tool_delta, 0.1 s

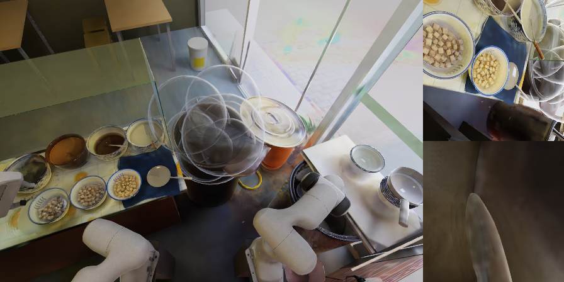R 587 1520 475, -62 79 -7, 79 61 -13, 28. L -685 806 300, 58 74 34, 57 -67 49, 76. Camera 1219, 1 83 56, 100 -1 0

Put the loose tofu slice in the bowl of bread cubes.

R500498509510501483503 L500500500500500500502
